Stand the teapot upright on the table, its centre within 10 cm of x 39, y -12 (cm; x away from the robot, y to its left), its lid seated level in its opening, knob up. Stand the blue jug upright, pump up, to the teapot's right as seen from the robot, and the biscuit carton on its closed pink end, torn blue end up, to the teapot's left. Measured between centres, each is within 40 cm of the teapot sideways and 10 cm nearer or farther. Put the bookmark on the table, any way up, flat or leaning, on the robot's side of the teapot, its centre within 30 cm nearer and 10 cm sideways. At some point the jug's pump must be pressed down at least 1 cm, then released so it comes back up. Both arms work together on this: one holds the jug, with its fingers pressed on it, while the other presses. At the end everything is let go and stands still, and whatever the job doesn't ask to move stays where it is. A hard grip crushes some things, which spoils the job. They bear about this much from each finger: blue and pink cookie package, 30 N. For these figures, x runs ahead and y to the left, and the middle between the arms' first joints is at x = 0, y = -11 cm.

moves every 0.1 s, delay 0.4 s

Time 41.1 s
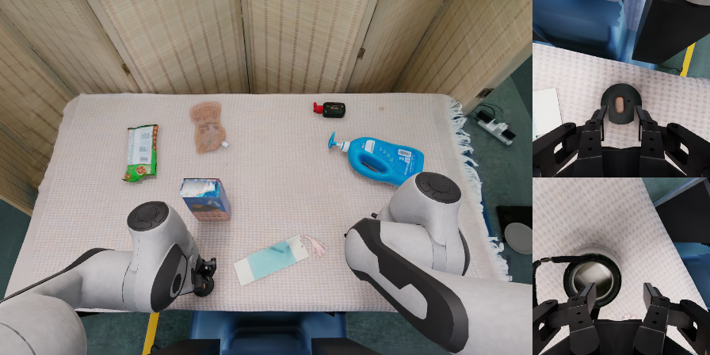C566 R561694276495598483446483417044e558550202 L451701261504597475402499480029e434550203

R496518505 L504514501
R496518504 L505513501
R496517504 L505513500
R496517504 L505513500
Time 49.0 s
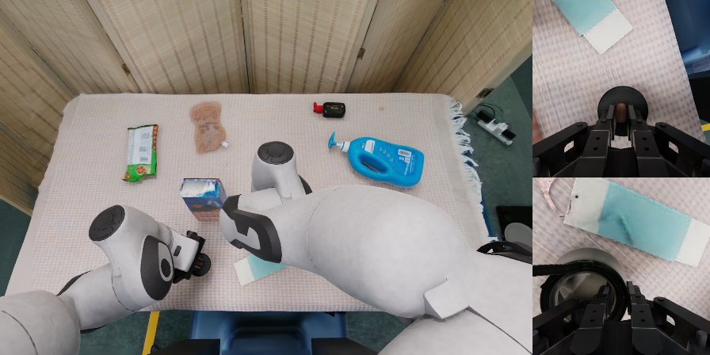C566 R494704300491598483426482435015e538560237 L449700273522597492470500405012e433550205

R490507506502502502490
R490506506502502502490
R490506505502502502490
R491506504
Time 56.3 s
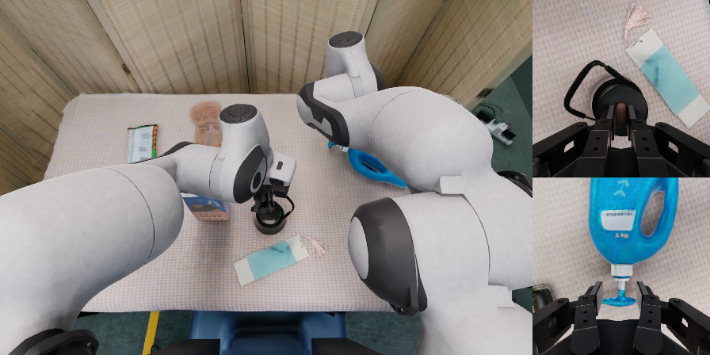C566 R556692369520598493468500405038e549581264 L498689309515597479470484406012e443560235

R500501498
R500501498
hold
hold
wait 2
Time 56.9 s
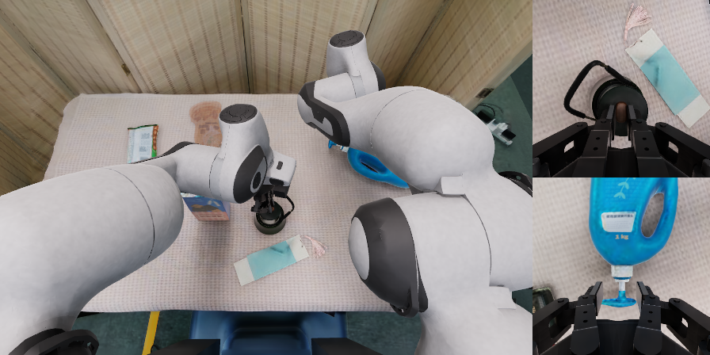C566 R556692368520598492467499405038e549581264 L498689309515597479470484406012e443560235

hold
R501512499501500500523 L500507499
R504523498501500500523 L500515498
R505530498501500500520 L500521498
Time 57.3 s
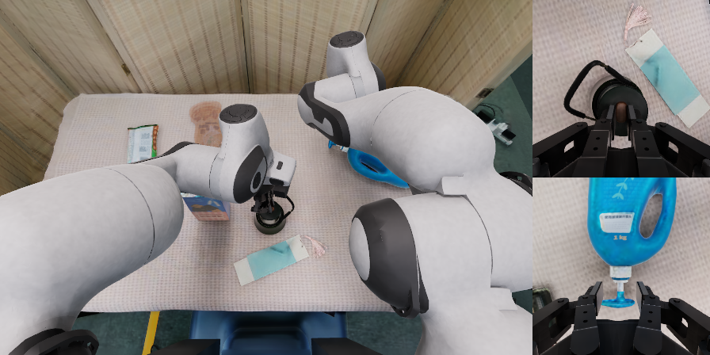C566 R556692368520598492467499405038e549581264 L498689309515597479470484406012e443560235

R507533501501500500511 L500525499
R506527504 L501522501
R505525507 L501521503
R505522508 L501519504
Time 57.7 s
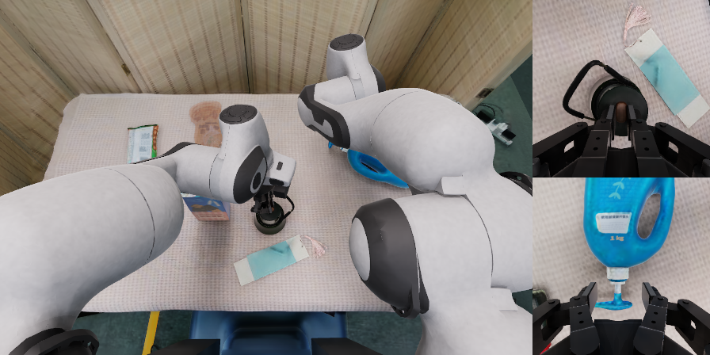C566 R557695366520598491467498405059e549581264 L497690308514597478470483406012e443560236

R504519509 L501517504
R504519508 L501515505504501499490
R504518508 L502513506505501498490
R504518508 L502512506506501498490
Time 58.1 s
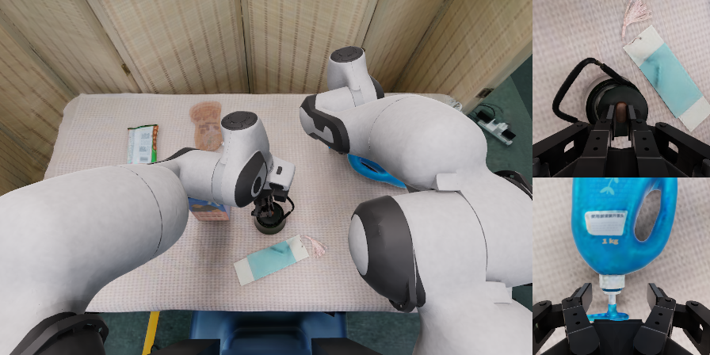C566 R558701365520598491467497406061e550583265 L498694307515596478471483406012e444561238

R503515509 L501510505505501498490
R503515509 L500510502508502495490
R503515509 L499509501512502492490
R503515509 L499508499513502492490
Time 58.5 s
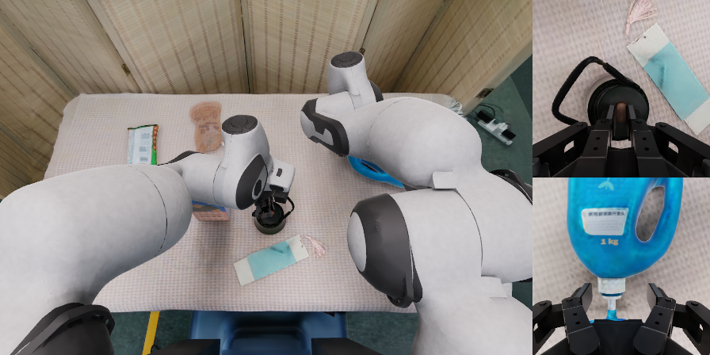C566 R559704364520598491467497406061e550584266 L498696308515597480471485405012e444562239

R503513509 L498505497510501494490
R503511509 L497501497507501497490
R503509509 L498501497504501498490
R502508509 L498501498503502498490
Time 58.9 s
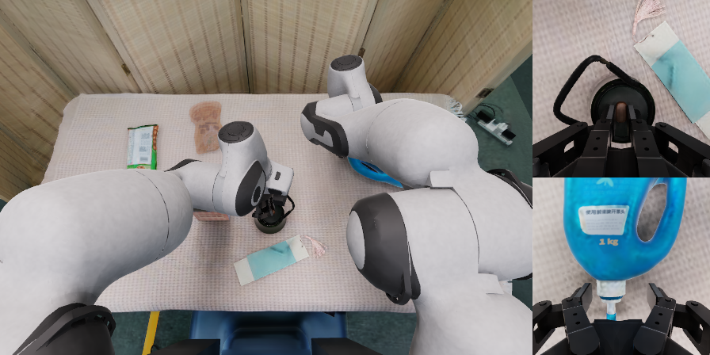C566 R559706364520598491467497406061e550585267 L498699309520597487470493405012e444562239

R502507508 L498502499502502498490
R501506506 L498502499
R501503505 L498502499
R500500505 L498502499
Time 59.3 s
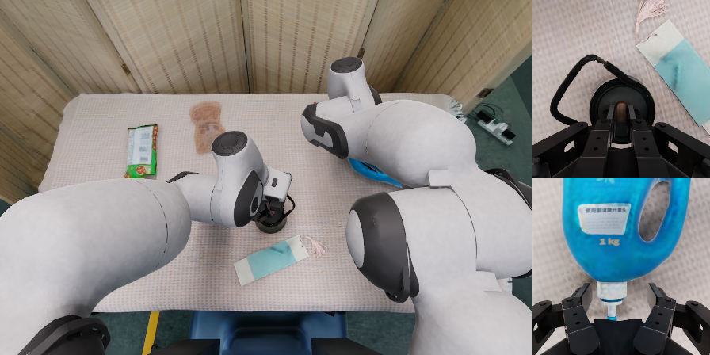C566 R559708365520598492467498405061e550585267 L498699309521597491470498405012e444561237

R500499504 L498502499
R500498502 L498502499
L499502499
L499502499
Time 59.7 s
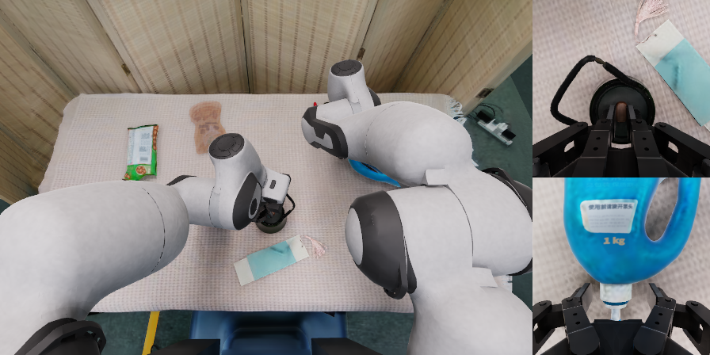C566 R560709366520598493468499405061e550587268 L498699309523597492469500405012e443561237

R500500498 L499502499
R500500498 L499502499
R500500498 L499502499
R500500498 L499502499
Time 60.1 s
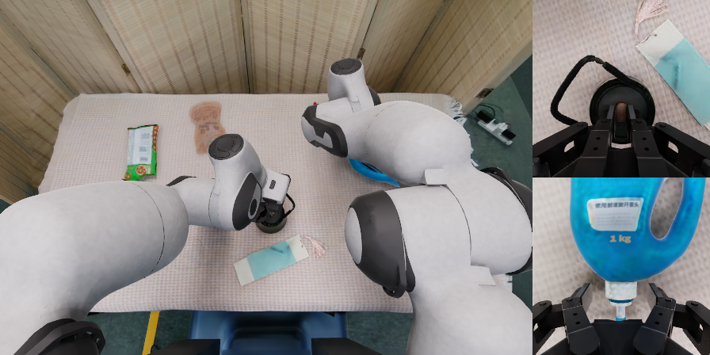C566 R559709367520598493468500405061e550587268 L498699309523597493469500405012e443561237

R500499498 L499502499
R500499498 L499502499
R500499498 L499502499
R500499498 L499502499
L499502499
L499502499
L499502499
L499502499
R500499500500500500460 L499502499500500500540
R500499500500500500460 L499502499500500500540
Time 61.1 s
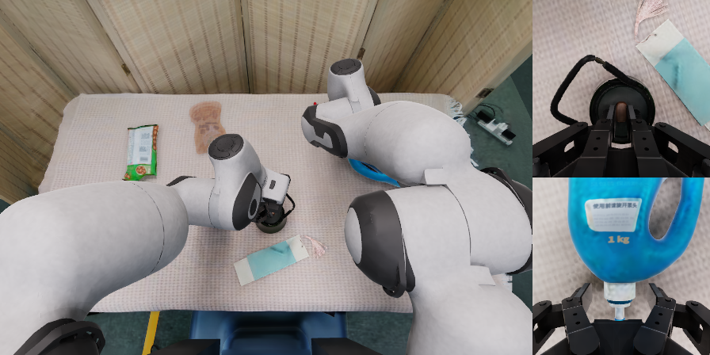C566 R560709366520598493467499405061e550587268 L498699309523597492469500405012e443561237

R500499500500500500460 L499489499500500500540
R500499500500500500460 L502472502500499500540
R500499500500500500461 L503457504501499500540
R499499500500500500469 L504444502500499500540
R503488498503500505469 L504443501500499500535
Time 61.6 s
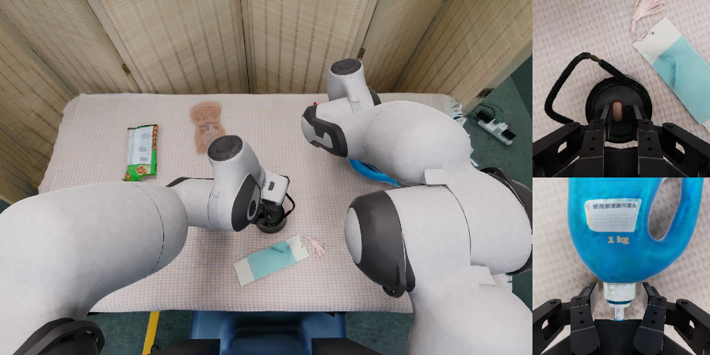C566 R560709366520598492467499405039e550587268 L497700308522597492469499405032e443560236

R506476497505500511469 L505446500499499500526
R510463494508500517490 L505461500499498500516
R513451492510499522490 L505474500498498500507
R513453490510499520490 L506485500498498500500
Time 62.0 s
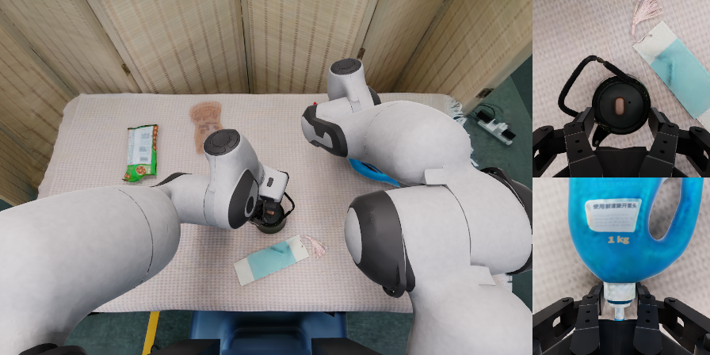C566 R560709367520598493467500406031e552585267 L497688309522597493468501405073e442557230

R515453486511498521490 L506490500498498500500
R515454484512497521490 L506491500498498500500
R512462486511497518490 L506491500498498500500
R515460485511498519490 L506491501
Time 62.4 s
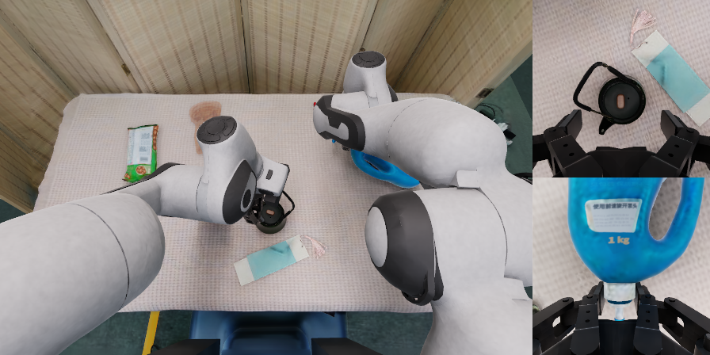C566 R563698367502600499465500406031e558580263 L496683308522597494467501405085e441555225

R518459484512498520490 L505492502
R514467486511498516490 L504495501
R518465485511499517490 L502498500
R519465483511498518490
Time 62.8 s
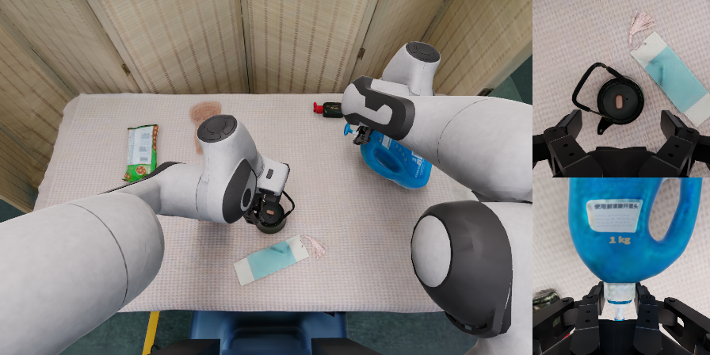C566 R567689365486599505465500406031e565573256 L497682308522597492469500405085e441555225

R524463481512498520490
R529460479513498522490
R532462478513499522490
R533464478513499522490
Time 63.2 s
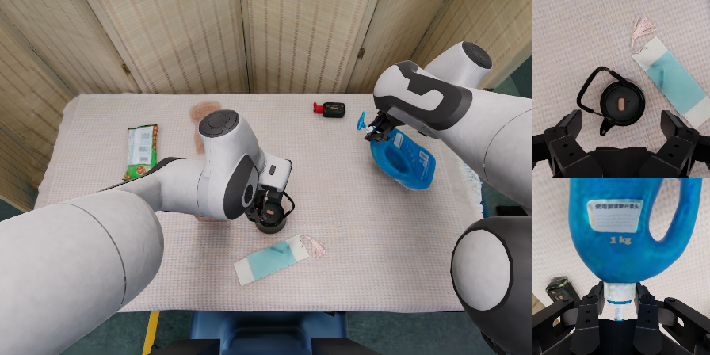C566 R573680362469594514465502407031e571568249 L498680309522597492469500405085e441555224

R533468479513499522490
R534470479513500522490
R536473481513500522490
R537474482513500523490
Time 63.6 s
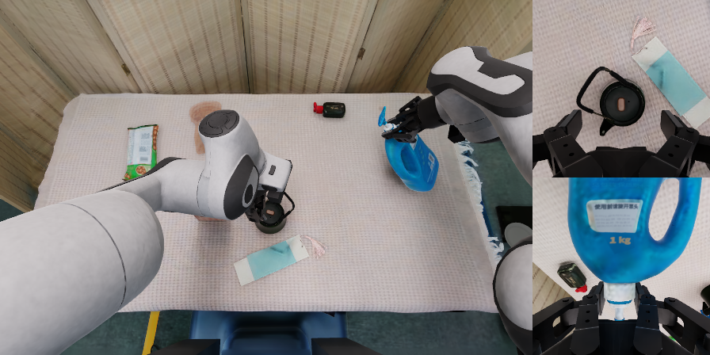C566 R583669358449583522464503407031e577565243 L498680309522597492469500405085e441555224

R538476483513500523490
R539477487514501524490
R538471490514501524490 L509497501500496496500
R536465493514501524490 L518493503500492492500
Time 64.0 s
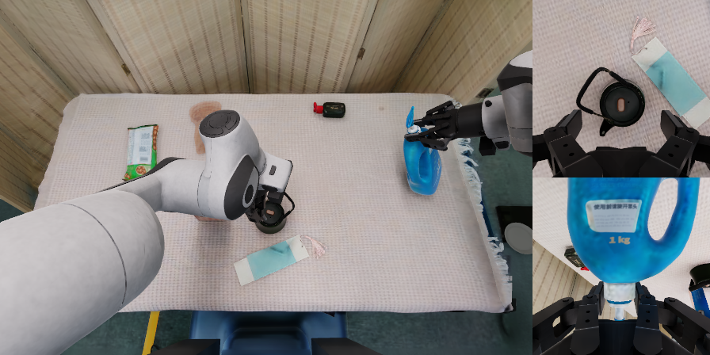C566 R594662350433568529464504407031e584565239 L498680308522597492469500405085e441555224

R524468500512501518490 L518493503500493492500
R509463501512506515490 L528489506501490488500
R496457500513512514490 L536486508502488485500
R479459495513519512490 L544483510502485482500
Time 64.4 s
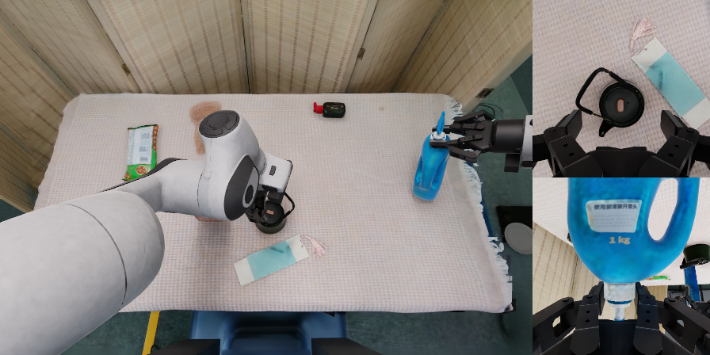C566 R605657343420549535462504408031e592568237 L499680308525597492472499404085e441555224

R466464487512524509490 L547482511503485481500
R458472479510528505490 L548483512503484481500
R454479474508531502490 L548485512503484480500
R453482470506533500490 L548487513502484480500
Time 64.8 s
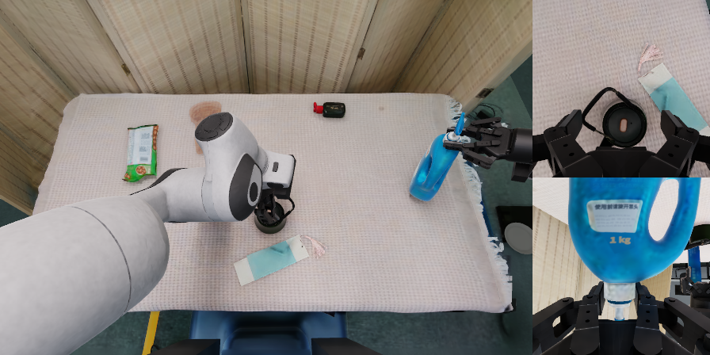C566 R607653343417535544455504411031e594568234 L508677308538592494484500401085e442555224

R454484468506533500490 L548490514502484481500
R456485467505533499490 L549494516502484481500
R459485468505533499490 L550497517502484482500
R463486470505531499490 L550504518502486485500
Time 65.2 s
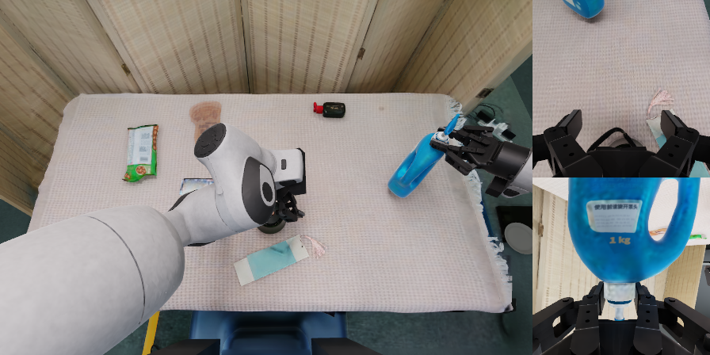C566 R596651339428525565434505425031e582560226 L522672309556583503503502400085e443555224

R467486471505529498490 L548511519502488488500
R475490475505525498490 L543517519502492492500
R482493478505522497490 L539522520502495494500
R491496484505517497490 L533523520502497497500
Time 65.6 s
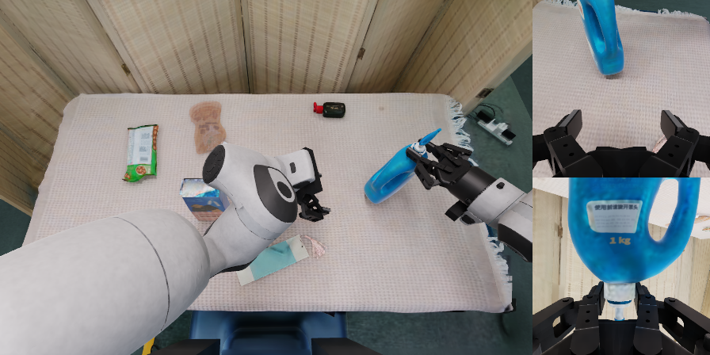C566 R582652332449522583415503447031e565552216 L536669311569571514519500402085e446557227

R498498489504513497490 L528522520502498498500
R505494494504509497490 L520516518
R508495498504507497490 L517513516
R508498498504506497490 L515511515503498500500
